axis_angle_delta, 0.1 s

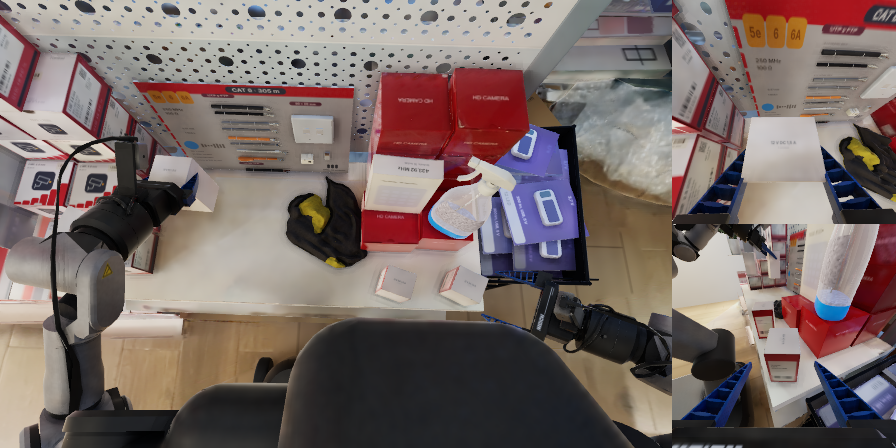R 217 -308 91, 35 86 -37, 93 -38 0, 91. L 417 347 193, 78 -11 -61, -7 -99 9, 70. Camera 145 21 838, 28 1 -96, 4 -100 0

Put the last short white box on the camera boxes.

right position: 0.0 0.0 0.0; rotation: 0.67 -0.39 0.63 0.1; gripper: 9.2
left position: -2.1 4.2 5.8; rotation: -0.35 -0.01 0.93 2.6; gripper: 5.3
